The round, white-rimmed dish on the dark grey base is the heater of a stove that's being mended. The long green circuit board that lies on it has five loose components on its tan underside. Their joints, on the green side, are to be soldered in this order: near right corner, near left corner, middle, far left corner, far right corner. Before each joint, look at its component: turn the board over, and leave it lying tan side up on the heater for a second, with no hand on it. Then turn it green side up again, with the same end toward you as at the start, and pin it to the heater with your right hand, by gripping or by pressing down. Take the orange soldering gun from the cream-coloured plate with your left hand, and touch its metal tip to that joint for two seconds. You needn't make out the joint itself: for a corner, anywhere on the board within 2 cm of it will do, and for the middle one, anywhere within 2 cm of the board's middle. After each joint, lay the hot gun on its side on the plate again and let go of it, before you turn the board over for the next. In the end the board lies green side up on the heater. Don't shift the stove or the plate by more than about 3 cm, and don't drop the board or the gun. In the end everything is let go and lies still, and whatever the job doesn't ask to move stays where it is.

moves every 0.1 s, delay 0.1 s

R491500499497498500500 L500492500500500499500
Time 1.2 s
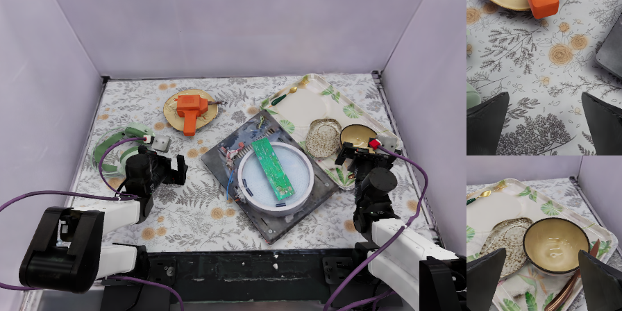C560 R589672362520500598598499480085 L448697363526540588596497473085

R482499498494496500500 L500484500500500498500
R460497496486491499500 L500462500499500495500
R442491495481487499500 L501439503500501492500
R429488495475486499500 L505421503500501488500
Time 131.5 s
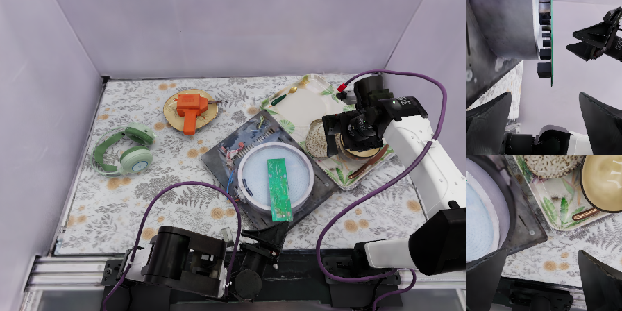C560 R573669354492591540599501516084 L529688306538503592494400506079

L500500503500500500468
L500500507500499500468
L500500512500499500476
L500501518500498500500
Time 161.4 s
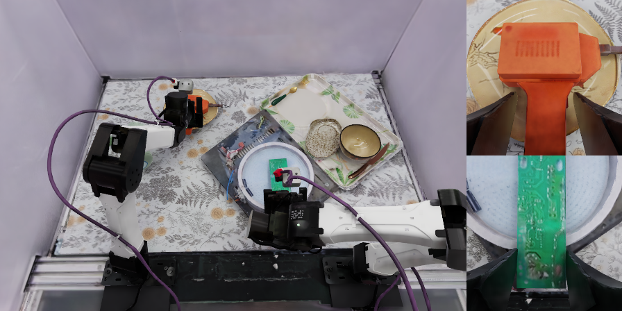C560 R531685319504564577600493501054 L456697411502552586600504495065

L503419522517500497490
L504421527521500496490
L505423529522499496490
L505423530523499495490
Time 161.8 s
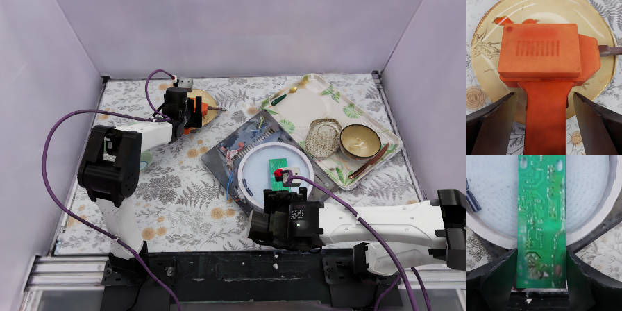C560 R531685319504564577600493501054 L456696409502556583600504495065

L505423530523499495490
L504425529523499495490
L504429528522499496490
L504441524519499496490
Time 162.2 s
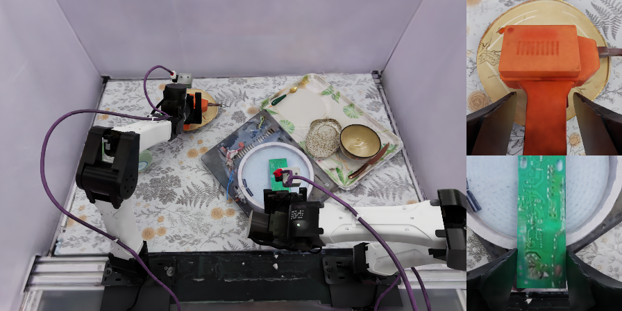C560 R531685319504564577600493501054 L456687412503550587600503495065

L503460518515499497490
L501483512509499498490
L500501506504499499490
L499510502
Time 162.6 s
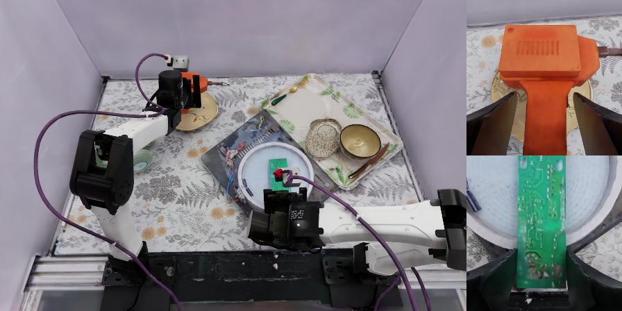C560 R531685319504564577600493501054 L457674416504538593600501495065

L499511501
L499512501
L503510496499502502490
L508508490499504503490
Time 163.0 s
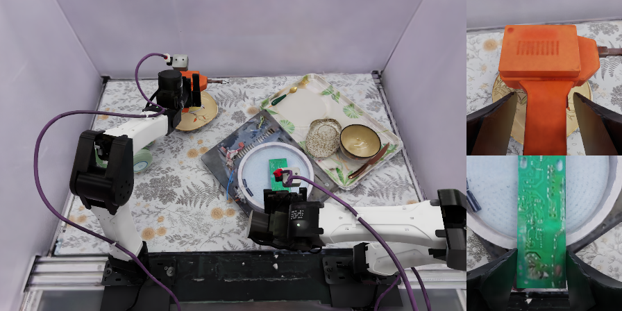C560 R531685319504564577600493501054 L457673417504536593600501496065

L519501476501509508490
L529492464503514511490
L544477448507520514490
L556458440511526515490
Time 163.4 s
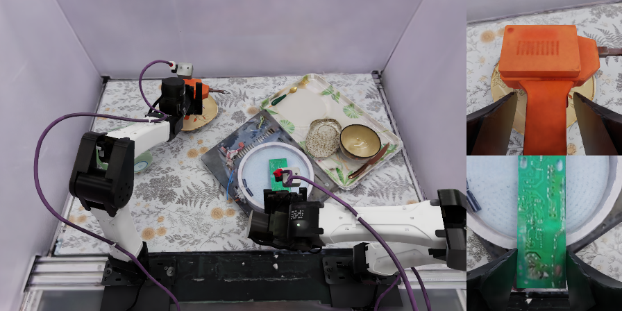C560 R531685319504564577600493501054 L461679409507540591599510488065

L559446437516528514490
L557445438517529514490
L551456435517529514490
L546468433515528516490
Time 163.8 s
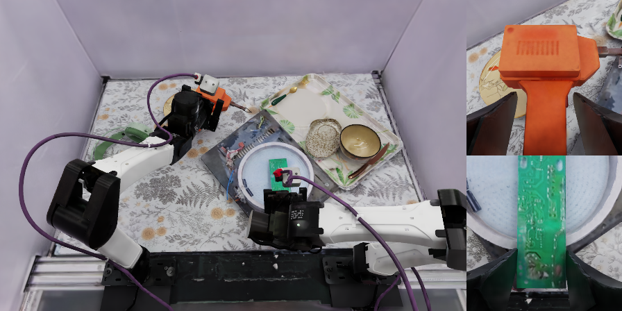C560 R531685319504564577600493501054 L479663390528528592590526464065

L541479429514528517490
L539484427514529518490
L535486430514528516490
L532489434513526515490
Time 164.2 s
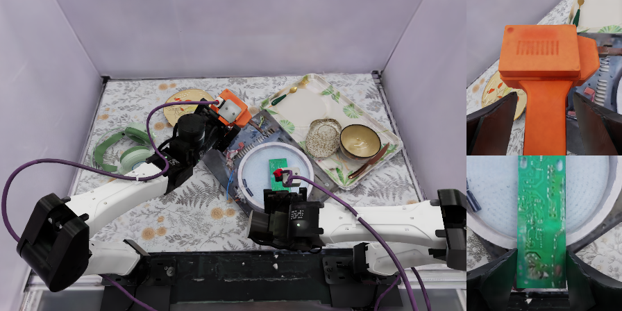C560 R531685319504564577600493501054 L492655368549520585573544447065

L528496444511523513490
L526503451508521512490
L521514463505516510490
L518522471502513508490
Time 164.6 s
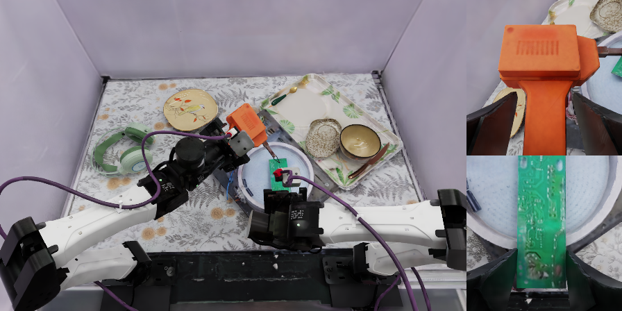C560 R531685319504564577600493501054 L500650352564515575558555440065

L513525480501509507490
L509521487501507505490
L507511493502505502490
L507503497502504500490
